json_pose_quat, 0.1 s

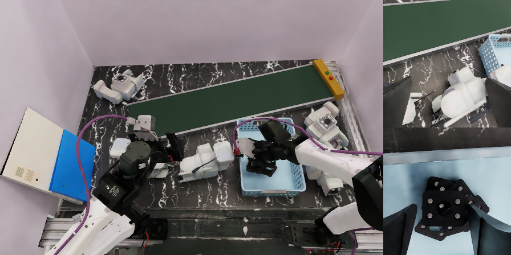R 238 -105 44, 15 48 -86, 99 -4 16, 65. L 223 195 231, 92 -27 -28, -18 -93 31, 92. Camera -182 65 968, 52 7 -85, 5 -100 -5
{"right": {"position": [0.238, -0.105, 0.044], "rotation": [0.120, -0.681, -0.684, -0.233], "gripper": 0.065}, "left": {"position": [0.223, 0.195, 0.231], "rotation": [0.181, 0.801, 0.018, 0.571], "gripper": 0.092}}

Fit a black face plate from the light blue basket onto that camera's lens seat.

{"right": {"position": [0.239, -0.103, 0.046], "rotation": [0.121, -0.679, -0.684, -0.238], "gripper": 0.063}, "left": {"position": [0.223, 0.195, 0.232]}}
